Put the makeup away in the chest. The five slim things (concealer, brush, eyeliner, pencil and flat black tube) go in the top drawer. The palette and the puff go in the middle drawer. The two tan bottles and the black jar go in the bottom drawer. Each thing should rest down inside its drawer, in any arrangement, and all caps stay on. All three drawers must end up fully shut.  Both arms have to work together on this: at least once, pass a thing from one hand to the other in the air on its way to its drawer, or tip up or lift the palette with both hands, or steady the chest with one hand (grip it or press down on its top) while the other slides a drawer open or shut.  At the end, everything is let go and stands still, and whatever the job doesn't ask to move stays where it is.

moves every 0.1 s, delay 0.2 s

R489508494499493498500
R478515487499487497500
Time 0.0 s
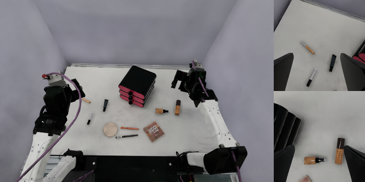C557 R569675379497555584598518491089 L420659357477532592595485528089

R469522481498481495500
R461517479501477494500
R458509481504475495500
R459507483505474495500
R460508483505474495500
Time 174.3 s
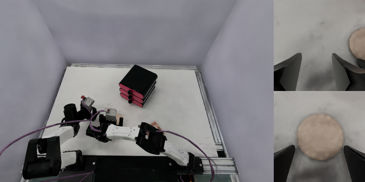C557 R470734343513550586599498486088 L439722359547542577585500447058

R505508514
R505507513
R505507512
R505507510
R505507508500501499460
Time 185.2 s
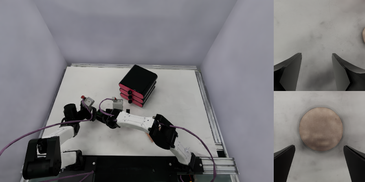C557 R480729342507580560600493498088 L439722359548542577585500447058

R503487497491496506500
R501487495494497506500
R499487493496497505500
R499486494497498505500
R500486495497499505500
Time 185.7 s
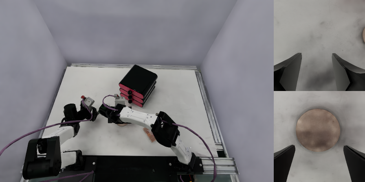C557 R482729344504585552600495501088 L439722359548542577585500447058

R500486496498499505500
R500487497498500505500
R499491497499500503500
R499498499
R500504500
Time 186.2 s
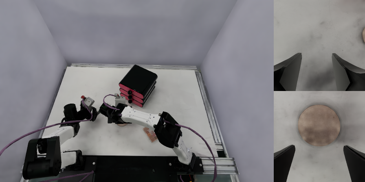C557 R481725342500586550600499503088 L439722359548542577585500447058

R501505500
R501505501
R501505501
R501505501
R501505501
R501504501
R501504501
R501504501
R500504501
R500504500
R500502500
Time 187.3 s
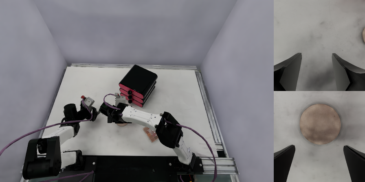C557 R481725342499587550600500503088 L439722359548542577585500447058

hold
hold
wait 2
R499501500506503500500
R498502500511507499500
R498505500516510498500
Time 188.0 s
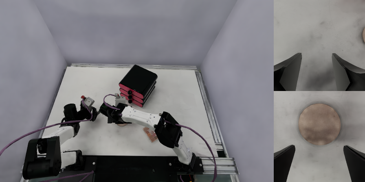C557 R481726342500587549600499503088 L439722359548542577585500447058

R495506499519511497500
R494508497521512497500
R495508499522513497500
R498505502522513497500
R499501503523514497500
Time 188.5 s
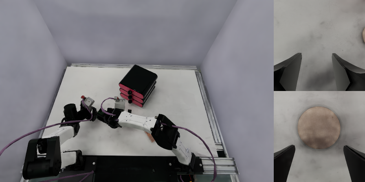C557 R481729341510577563599496490088 L439722359548542577585500447058

R498498504523513497500
R496496504524513498500
R498499503522511498500
R501502503519510497500
R503500503515506498500
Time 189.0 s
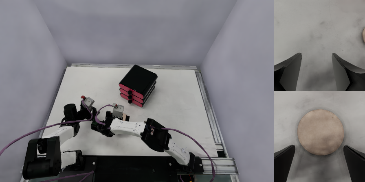C557 R479733342522562575597496475088 L439722359548542577585500447058

R502499503510504498500
R501497503507501499500
R500499502505500499500
R499500501504499499500
R499503502504499499500
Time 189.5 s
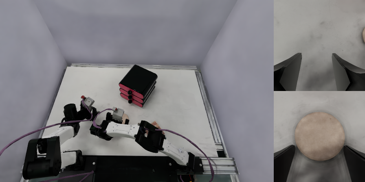C557 R480736343529553580594498467088 L439722359548542577585500447058

R499505502504499499500
R500505502504498498500
R501506502503498498500
R502506502503499498500
R501504501503499498500
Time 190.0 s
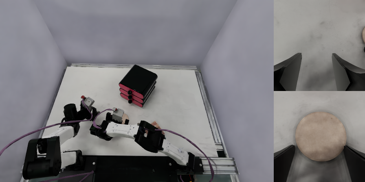C557 R480737343529552580594499467088 L439722359548542577585500447058

R502503501502499497500
R502503500502499497500
R502503500502499497500
R501504500502499497500
R501503500502499498500
R501503499
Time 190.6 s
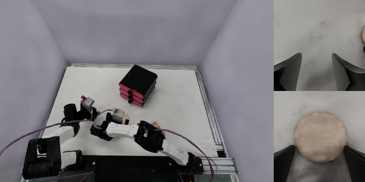C557 R480737344529550581594500467088 L439722359548542577585500447058

R501503498
R501506497
R501508497
R501507497
R501507497
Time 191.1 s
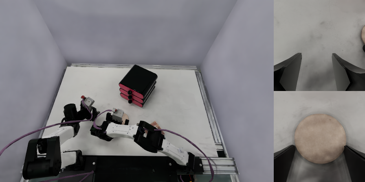C557 R480737344529548583594500467088 L439722359548542577585500447058

R501507497497500499500
R501507497497500499500
R501507497497500499500
R501507497497500500500
R501507497
R501507497
R503502501497500499500
R504497504497500499500
R505497507497500499500
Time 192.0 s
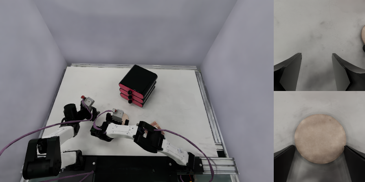C557 R480737344529547583595499468088 L439722359548542577585500447058

R506498509497500499500
R505499509497500500500
R506499509496500500500
R507499510495501501500
R508499510495501501500
R508499508495501501460
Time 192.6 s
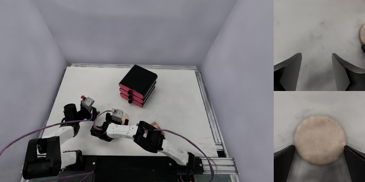C557 R480736346528545585595499470088 L439722359548542577585500447058

R507499506495501501460
R507499505494502501460
R506499504494502501460
R507499504494502500460
R506499504495502501490
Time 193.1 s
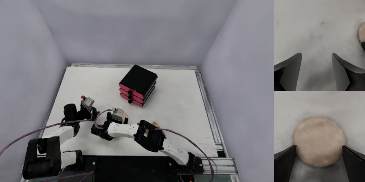C557 R480737347527545585595499470080 L439722359548542577585500447058

R506499504494502501490
R506499504494502501490
R506499504494502501490
R506499504494502501490
R506499504494502501490
R506499504495502501490
R506499504494502501490
R516490501494502501490 L513499503
R527481498495502501490 L527498505
R539482496494502501490 L537497508
R545482497494502501490 L540496511
R542479498494501504490 L535495514500494500500
R538475499494501506490 L533492518502493500500
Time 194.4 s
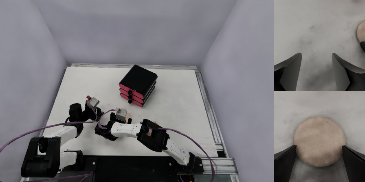C557 R488736346529547584595496469080 L448723358551543574582500443058

R533469500495500507490 L534486522503492500500
R528463501496500509490 L535484524504492499500
R526455501496500509490 L534483523506492498500
R526450501497500510490 L533484521507492497500
R518456502498500509490 L523486518506492497500
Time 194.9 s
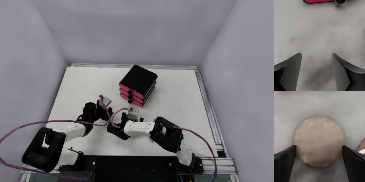C557 R506733343531553579595491469080 L464724360550546573582501443058

R521456500498500508490 L522484518507493496500
R523457499497500506490 L523481520509493495500
R529457497496500505490 L526481519509494495500
R533451497496500505490 L529482519509494495500
R535450496496500505490 L529480521509494494500
